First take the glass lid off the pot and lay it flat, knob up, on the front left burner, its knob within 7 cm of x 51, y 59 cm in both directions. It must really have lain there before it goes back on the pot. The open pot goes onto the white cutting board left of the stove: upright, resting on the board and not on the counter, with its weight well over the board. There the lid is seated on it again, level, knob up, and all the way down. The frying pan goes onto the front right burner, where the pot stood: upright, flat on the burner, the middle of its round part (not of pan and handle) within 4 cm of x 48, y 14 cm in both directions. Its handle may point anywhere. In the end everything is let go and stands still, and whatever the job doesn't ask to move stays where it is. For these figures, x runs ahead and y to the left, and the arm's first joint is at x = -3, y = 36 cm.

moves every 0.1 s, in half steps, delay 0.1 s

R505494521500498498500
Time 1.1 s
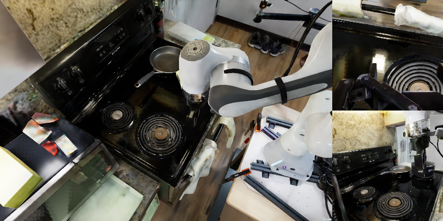C559 R528667346516599507466512407088e633567326

R510488542498496498500
R520474580497492495500
R526466599497488493500
R531462618497484491500
R530464624496480489500
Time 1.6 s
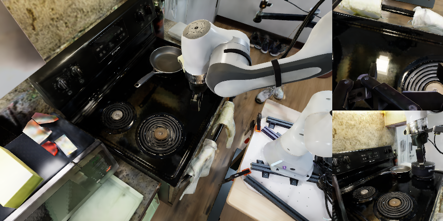C559 R533662363519598506473511404088e633567328

R531466630494478487500
R531466630494476485500
R531466628494474485500
R531468628494472485500
R531472630494472483500
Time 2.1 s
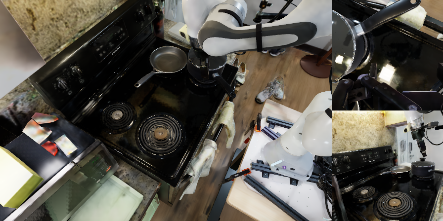C559 R543653400530595507498508400088e625568337

R531474630494472483500
R529476630494474485500
R531474634494476487500
R529480620496480487500
R523484606496484489500
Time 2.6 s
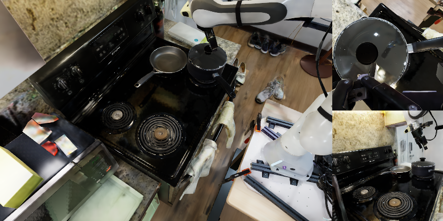C559 R551648434540591511522502402088e615572348

R515488573497490493500
R512490552498494498500
R505494521
R501498506
hold
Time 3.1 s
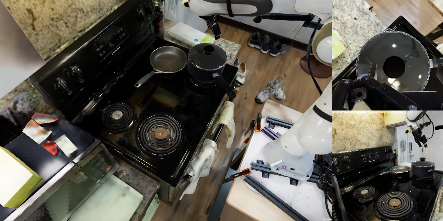C559 R554646445542590511527500404088e610575354

hold
R499520504500500500494
R501542508500500500493
R502580514500502500491
R504598517
R500594512502500500495
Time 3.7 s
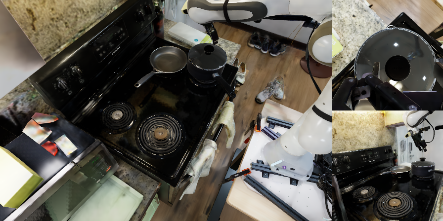C559 R554660447543590511526499404077e609576356

R499580506
R500554500
R502542500
R502520502
R500504502
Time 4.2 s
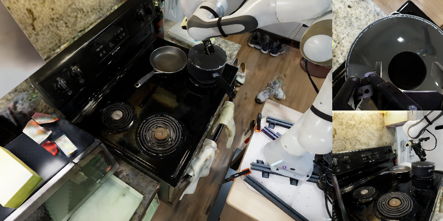C559 R554675448542590512527500404075e606578359

hold
hold
hold
hold
R502498498500500500460
R502500500500500500460
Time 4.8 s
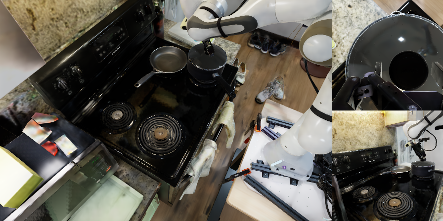C559 R554674448542590512527500404074e606578359

R500500500500500500460
R500500500500500500460
R500500500500500500460
R500500500500500500460
R500500500500500500460
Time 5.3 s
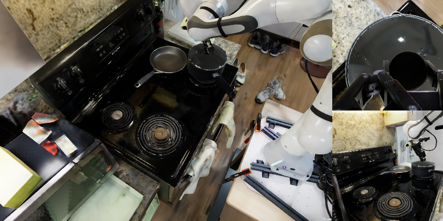C559 R554674448542590512527500404055e607578358

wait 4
R500478500
R500456500
R500418500
R500400498498502500490
R496416489498506500490
R489440480498508500490
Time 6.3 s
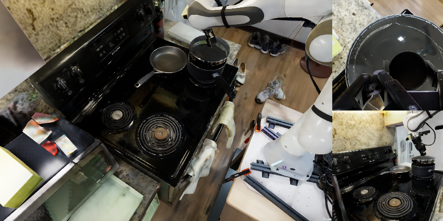C559 R554659448542590511525500403055e608576356

R470470447500510500490
R455478421500512500490
R442490390500516500490
R441496382500520500490
R439502380500524500490
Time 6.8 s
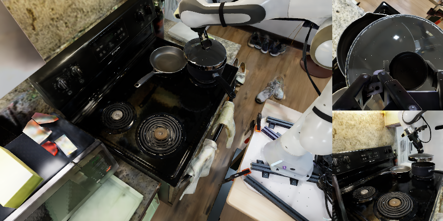C559 R542654426544590505512500401055e607576352

R437500379500526500490
R435502379500526500490
R435504379498526500490
R435508381498526500490
R435510381500526500490
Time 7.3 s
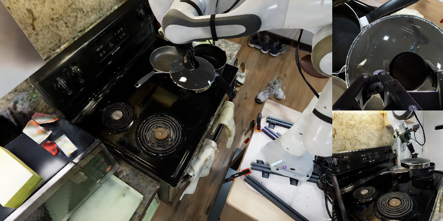C559 R527656397544590496490500400055e602576348

R435512381500524500490
R435514379498522500490
R435516383498520502490
R435516383500518500490
R441518392500514500490
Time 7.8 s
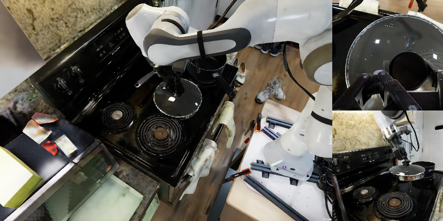C559 R509662363542590486469500405055e594580345

R447516405500510500490
R461510438498508502490
R473504453
R489496480
R497494493
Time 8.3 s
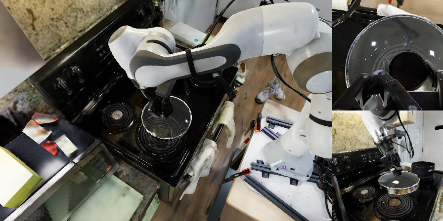C559 R500665347541590484464500407055e588584343

R500494502
R500494500
R498494498
R500494498
hold
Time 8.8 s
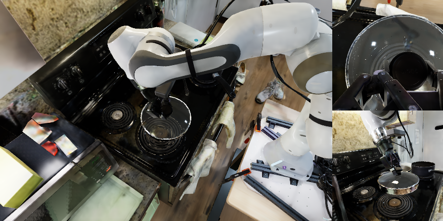C559 R500665347541590484464500407055e588584343

hold
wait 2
R494518499
R486536496
R473568492
R467584489
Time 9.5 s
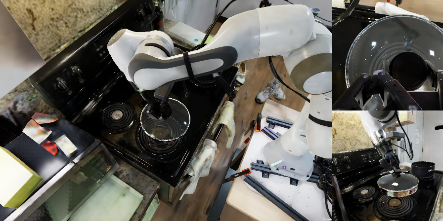C559 R498671346541590483464499407055e586586343

R471586492
R478580497
R490558500
R498544502
R500528500
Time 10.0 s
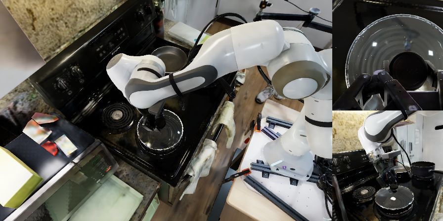C559 R493690345541590483464499407055e579592344

R500524500
R498524502
R500522502
R500512502
hold
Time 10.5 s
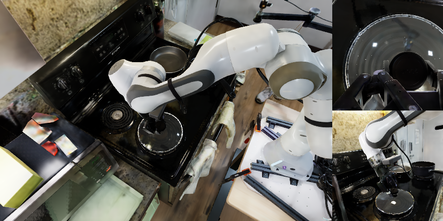C559 R493695345541590483464499407055e578593344

hold
hold
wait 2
R500500500502500500519
R500500500502500500519
R500480500500502500519
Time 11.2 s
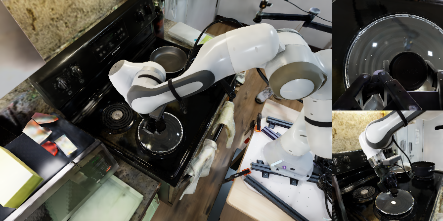C559 R493694345541590484464500407058e578592344

R500462500500502500513
R500456500500502500505
R502462500500504498500
R505458507502518500500
R506444513502532502500
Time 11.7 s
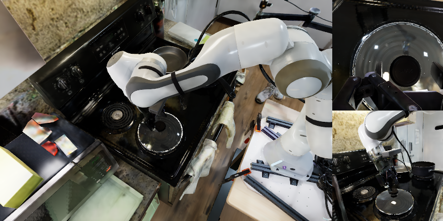C559 R494685346540590483460501408074e582589344

R517430523505556505500
R526434528508576503500
R542452545509586505500
R554462557509588507500
R564478562511588508493
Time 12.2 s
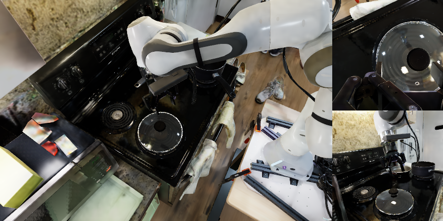C559 R501667357519593469410504456074e600577343

R562484562511588508493
R561492564509586505489
R564494570509584505495
R571496579503582505492
R575496582499584506500
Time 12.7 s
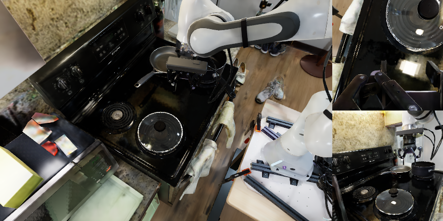C559 R516663374493596473404501527061e624568337

R574498584497586508494
R571498579499588508500
R569500577499588506494
R572502584497588506500
R577502590497584506493
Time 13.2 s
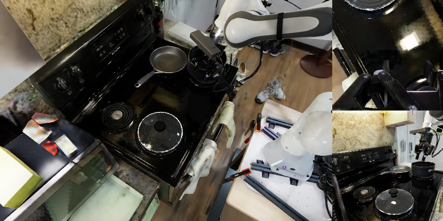C559 R536661397470594487454498589053e642567329

R579504593497580506500
R572504584497566504495
R564504574500552502500
R541502553500534500500
R531502537500522500500
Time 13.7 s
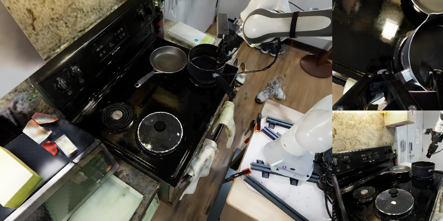C559 R554661418463593505514500599045e647568322

R512502516500510500500
R505502507
hold
hold
hold
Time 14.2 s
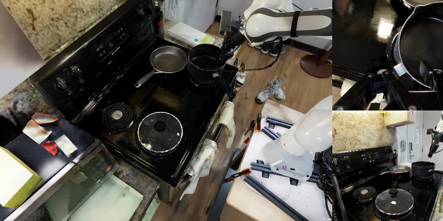C559 R557661421463593508520500598045e646568322

hold
R493518503
R487534504
R477562505500502500495
R471574506500502500495
R469584507500500500493
R466584509
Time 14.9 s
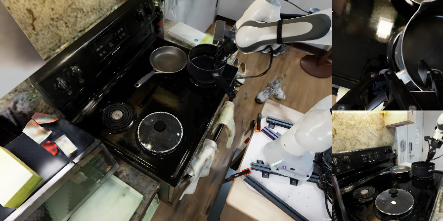C559 R552676422464593508521500598040e639567329

R471568508500500502495
R475554506
R481536505
R485532506
R491518505
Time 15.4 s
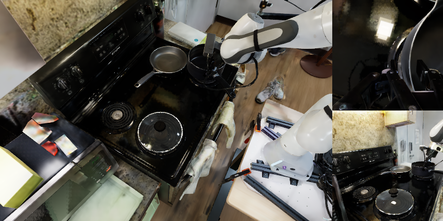C559 R547689423464593508522500598035e630567338

R495504503
hold
hold
hold
hold
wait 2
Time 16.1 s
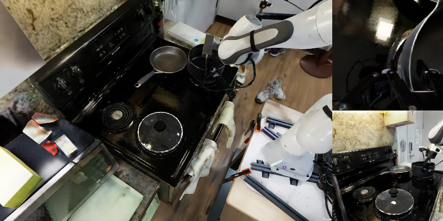C559 R546691423464593508521500598035e629568340

hold
R500500500500500500465
R500500500500500500465
R500500500500500500467
R500500500500500500477
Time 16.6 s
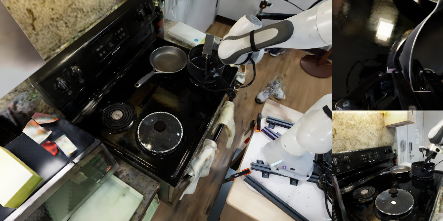C559 R546691423463593508521500598019e629568340

R500500500500500500486
R500502500500500500494
R500502500500500500495
R500502500500500500495
hold
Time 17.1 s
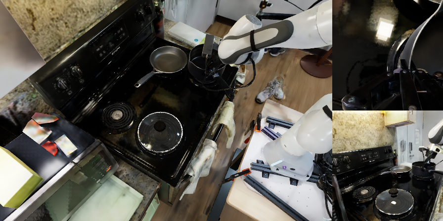C559 R546691423463593508521500598005e630568339

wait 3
R500486500
R500468500
R500442500
R499418504
R500428502
R500446502
R499472504
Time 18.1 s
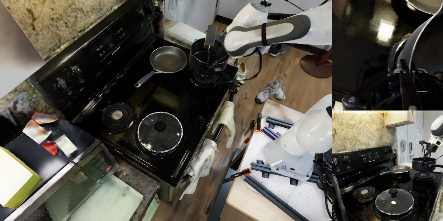C559 R546678423463593507521501598005e635567334

R499484504
R501490504
R499490504
R499488504
R499488504
R500492502
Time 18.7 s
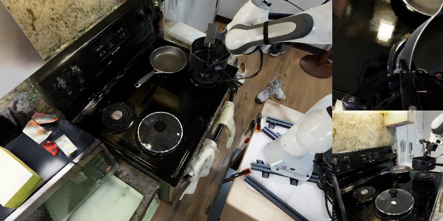C559 R546676423463593508521500598005e635567333

hold
hold
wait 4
R496488485500498500495
R493478469500494500495
R487464439500488500495
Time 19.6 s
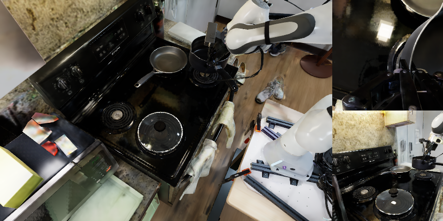C559 R546675422463593508520500598005e637567332

R487460423500482500495
R485462401500476500495
R484466390500470500495
R483480382500464500495
R485490385498462502495
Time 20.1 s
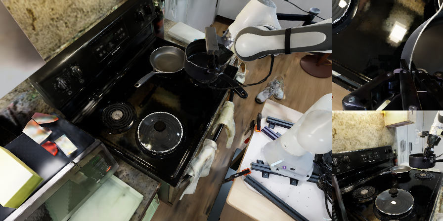C559 R542665398463593500498499600005e648568321

R487498387498460502495
R486500389498460502495
R486498391500458502495
R485500395498456502495
R486498401498454502495
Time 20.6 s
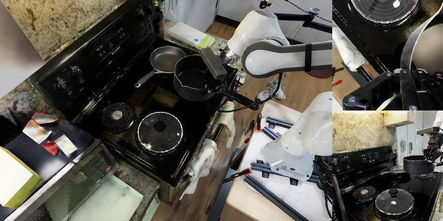C559 R538665369466593486461499592005e657571316

R484498403498454500495
R482496406500454502495
R480498406498454502495
R477500412498454502495
R473500413498454500495
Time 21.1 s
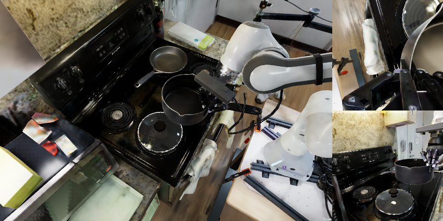C559 R535665344475593473426499568005e659571320

R466496414498456500495
R466498414496456499495
R462498415498458500495
R460498415498460500495
R456498413498462500495
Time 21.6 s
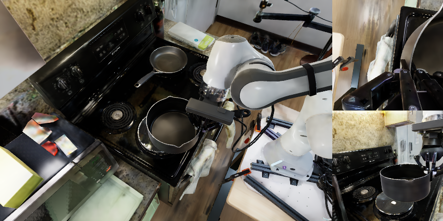C559 R527665322488593466406500533005e648568325

R454498412498466500495
R451506412498470500495
R449510407498472500495
R445522407498476500495
R439530408498482500495
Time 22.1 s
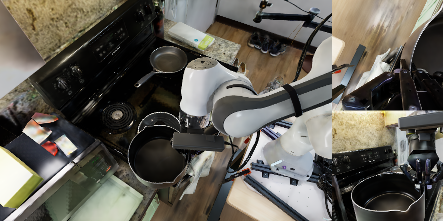C559 R516666299498593463400500504005e631568327

R438546412498484500495
R438558416500484500495
R439568424500486500495
R439574424500486500495
R452578440498490500495
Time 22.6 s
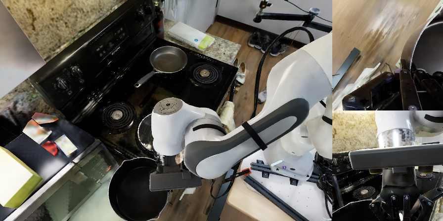C559 R501680277504593463401500489005e607573327

R462580454
R483578479
R493574491
R500556500
R500542500
